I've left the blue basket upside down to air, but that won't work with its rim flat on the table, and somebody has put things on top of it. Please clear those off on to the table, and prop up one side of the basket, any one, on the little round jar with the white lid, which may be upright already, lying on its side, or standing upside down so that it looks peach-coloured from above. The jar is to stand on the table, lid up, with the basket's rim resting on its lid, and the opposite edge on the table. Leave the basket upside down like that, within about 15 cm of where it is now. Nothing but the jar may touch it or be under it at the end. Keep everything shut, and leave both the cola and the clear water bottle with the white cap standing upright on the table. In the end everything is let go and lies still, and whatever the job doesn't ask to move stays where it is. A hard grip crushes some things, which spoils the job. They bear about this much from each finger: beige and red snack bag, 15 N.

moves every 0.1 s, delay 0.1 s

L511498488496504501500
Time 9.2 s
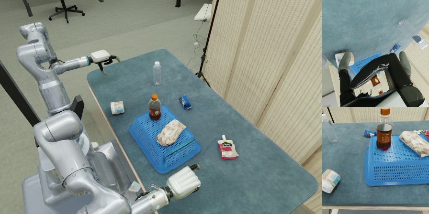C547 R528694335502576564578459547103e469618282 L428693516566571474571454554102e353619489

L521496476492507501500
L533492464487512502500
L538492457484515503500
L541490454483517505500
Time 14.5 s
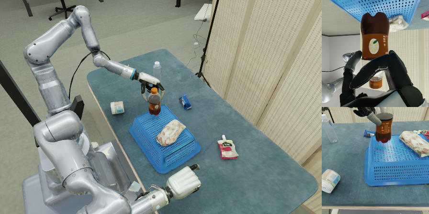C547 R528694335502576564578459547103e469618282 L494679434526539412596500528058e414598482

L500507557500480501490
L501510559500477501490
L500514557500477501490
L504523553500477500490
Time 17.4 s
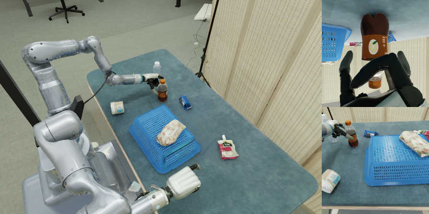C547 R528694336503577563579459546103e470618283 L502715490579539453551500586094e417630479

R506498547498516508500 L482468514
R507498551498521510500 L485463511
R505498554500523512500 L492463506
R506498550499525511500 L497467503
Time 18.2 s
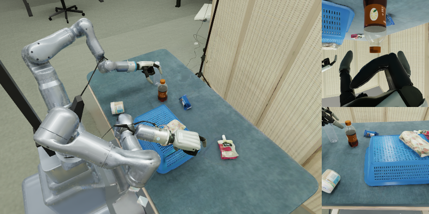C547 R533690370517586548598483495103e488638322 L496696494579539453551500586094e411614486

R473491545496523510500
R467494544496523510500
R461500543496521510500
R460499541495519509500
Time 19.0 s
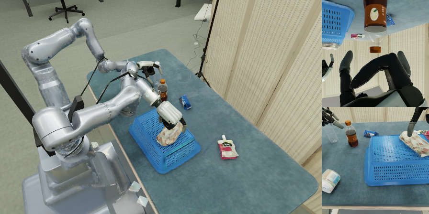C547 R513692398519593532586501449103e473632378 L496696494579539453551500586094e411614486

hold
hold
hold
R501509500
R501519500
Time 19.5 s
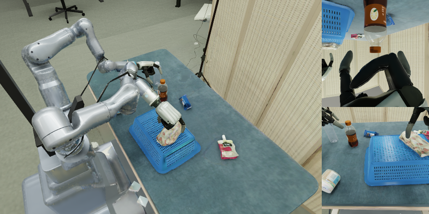C547 R513692398519593532586500449103e473631379 L496696494579539453551500586094e411614486

R499526501
R499527500
R499521500
R499515501
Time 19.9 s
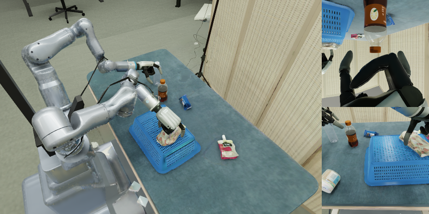C547 R513702398518593532586501449103e470635380 L496696494579539453551500586094e411614486

R500507501500499499495e498498503
R500503501500499499495e500496502
R500500500500500500489
R500500500500500500489
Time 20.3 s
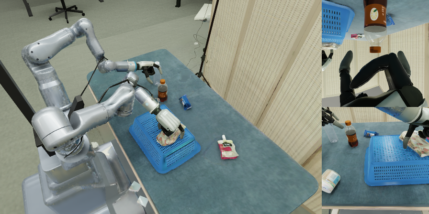C547 R513705399519593532586500449095e469635380 L496696494579539453551500586094e411614486

R500500500500500500489
R500500500500500500489
R500500500500500500489
R500500500500500500489
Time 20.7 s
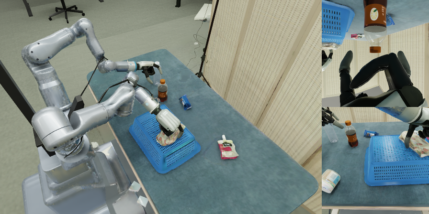C547 R513705399519593532586500449078e469635380 L496696494579539453551500586094e411614486

R500500500500500500489
R500500500500500500489
R500500500500500500489
R500500500500500500489
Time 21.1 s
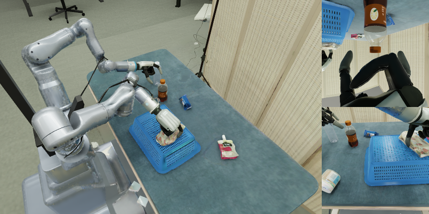C547 R513705399519593532586500449066e469635380 L496696494579539453551500586094e411614486

R500500500500500500495
R500500500500500500495
R500489500500500500495
R500478500500500500505
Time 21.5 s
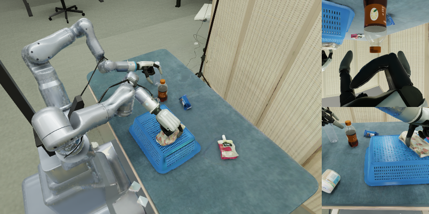C547 R513704399519593532586500450066e469635380 L496696494579539453551500586094e411614486

R501474499
R500477498
R500487499
R501496499e503492501
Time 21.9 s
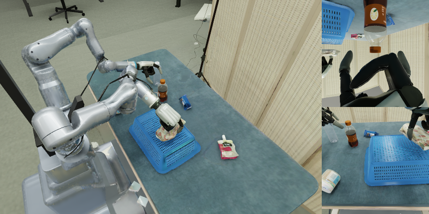C547 R513695399519593532586500450066e472631380 L496696494579539453551500586094e411614486

Re501495501
hold
hold
hold
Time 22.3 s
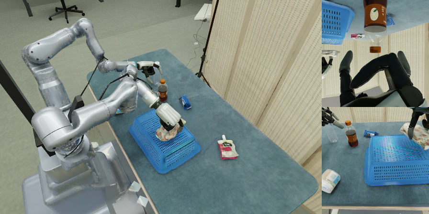C547 R513695399519593532586500449066e473629380 L496696494579539453551500586095e411614486

hold
hold
R507497486
R514495472500501501500
R524494454
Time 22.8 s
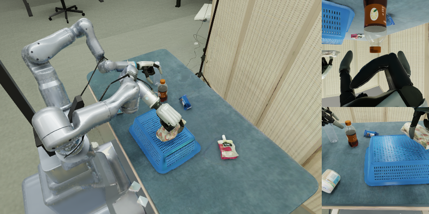C547 R514694396518593533587501450066e476629376 L496696494579539453551500586095e411614486

R527494448501502501500
R529504444e533490449
R529513446501502501500e525492452
R522526449
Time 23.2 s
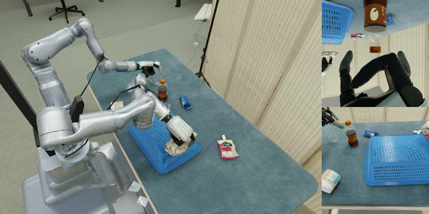C547 R525694376518593533586502448066e489627358 L496696494579539453551500586095e411614486

R520532452
R514538454499500500500
R512539455499499499500
R508543458499499499500
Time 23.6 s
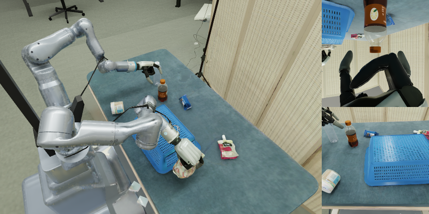C547 R532707357518593533585502448066e492631342 L496696494579539453551500586095e411614486

R506546460499499499500
R504543470
R502538480
R500529493
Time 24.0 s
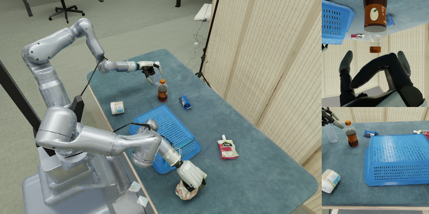C547 R535724343519593532586500449066e490639333 L496696494579539453551500586095e411614486

R499521497
R500510500
R500504500
R499502500500500499540
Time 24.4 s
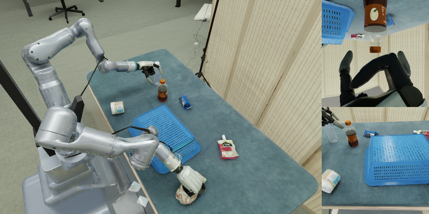C547 R535730342519593532586500449066e488643334 L496696494579539453551500586095e411614486

R498502500500499500540
R498502500500499500523
R499501499500500500507
R500500499500500500505
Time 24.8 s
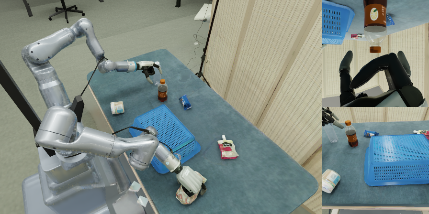C547 R535731342519593532586500450095e487644333 L496696494579539453551500586095e411614486

hold
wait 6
R500489500 L489502494505506501500
R500479500 L478503489509512502500
R501471499 L468507486513517502500
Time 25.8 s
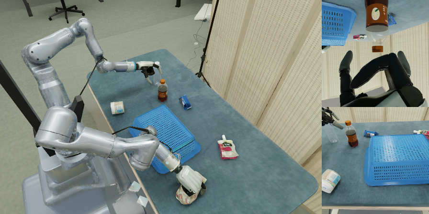C547 R534729342518593532586500450096e488642332 L494696492576541450556496583095e410614487

R501470500 L466506486516520502500
R501467501 L470509481517522501500
R501465501 L476510478517522500500
R501470501 L483513474516522500500
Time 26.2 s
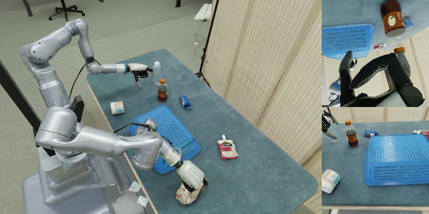C547 R534716341518593532586500450096e491635329 L482698486560555442577480561095e403616490

R501476501 L488514473515522500500
R500488501 L485512475515523499500
R501496501 L480511479515523499500
L476509484515523500500
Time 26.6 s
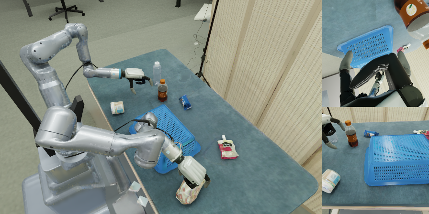C547 R535709341519593532586500449096e493629328 L476703475542567439591469528095e402620490

L474507486514524500500
L473505490514524500500
L473505492515524501500
L474504492515524501500
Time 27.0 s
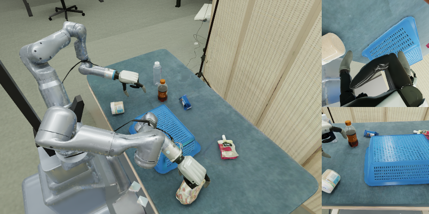C547 R535709341519593532586500449096e493629328 L466705469522579443594467490095e400620491

L475503492515524500500
L475502493515524500500
L475502493515524500500
L476502493515524499500
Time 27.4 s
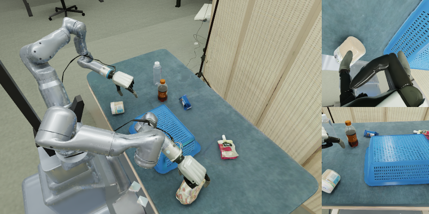C547 R535709341519593532586500449096e493629328 L455706466505590456584473453095e401616491

L476503493515524498500
L475503493514523497500
L475503494514523497500
L474503494514523496500
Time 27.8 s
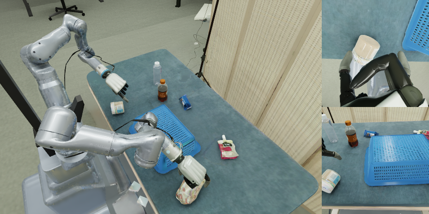C547 R535709341519593532586500449096e493629328 L446707463498597476562483424095e403613490

L473503493514523495500
Re502495503 L470504492513523495500
Re502495503 L469505492512523494500
L476512494508515496500
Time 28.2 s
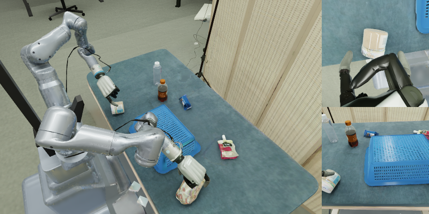C547 R534709342519593532586500450096e493629328 L435708461503600496532496405095e404611489

L484518496504507499500
L492514499
L496505499
hold
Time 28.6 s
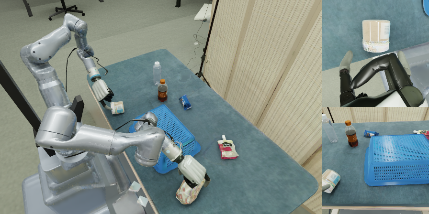C547 R535709342519593532586500450096e493628329 L429713460505600502522501403095e403614490

hold
hold
hold
L503509501
L507518502
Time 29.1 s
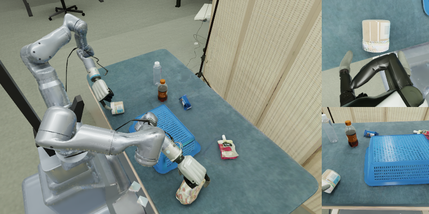C547 R535709342519593532586500450096e493628329 L430714460505600502522501402095e404615490

L510523502
L511524502
L509519502
L507514502
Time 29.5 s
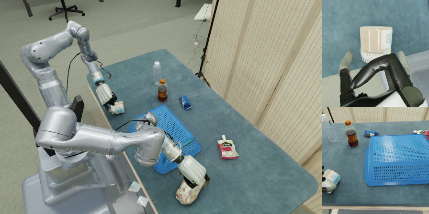C547 R535709342519593532586500450097e493628329 L433723460505600502522501402095e404623489

L504507501500500500460
L502502500500500500460
L501500500499500500460
L501500500500500500460
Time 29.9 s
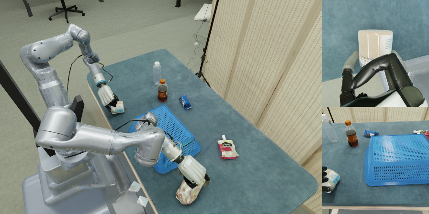C547 R535709342519593532586500450097e493628329 L434725461505600502522501402067e404626488

L500500500500500499460
L500500499500500500460
L500489500
L500478500
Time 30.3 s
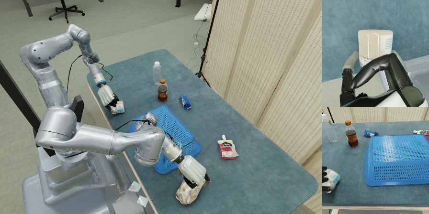C547 R535709342519593532586500450097e493628329 L434724460505600502522500402067e404625488

L500474501
L500476501
L500486501
L500495501
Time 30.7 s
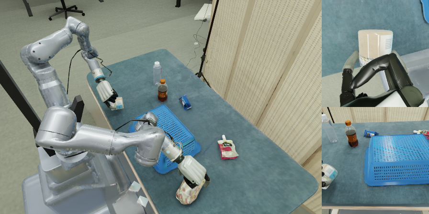C547 R535709342519593532586500450097e493628329 L435715461505600502522500402067e405617489

hold
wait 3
L503500499497495503490
L507500499494490506490
L511500499490485508490
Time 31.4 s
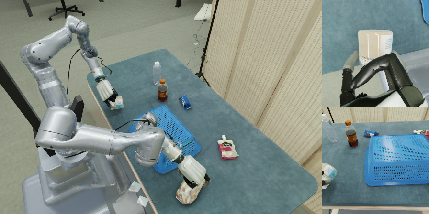C547 R535709342519593532586500450097e493628329 L435715461501600499526499404067e405616489

L513500498487482510490
L513500498486481510490
L513500499486481509490
L512500499484480508490
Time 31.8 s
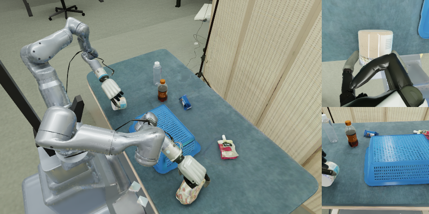C547 R535709342519593532586500450097e493628329 L439715460489597480551488415067e405618489

L512500499484480507490
L512500499483481506490
L512499499483481506490
L512500500483481505490
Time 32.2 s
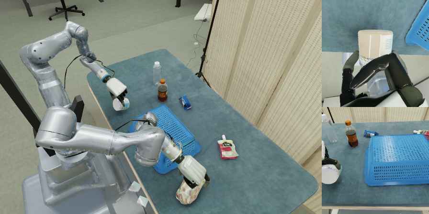C547 R535709342519593532586500450097e493628329 L444714459487586451576477440067e401624490

L512500500482481505490
L508502501482482504490
L505502503482481504490
L507503502482481504490
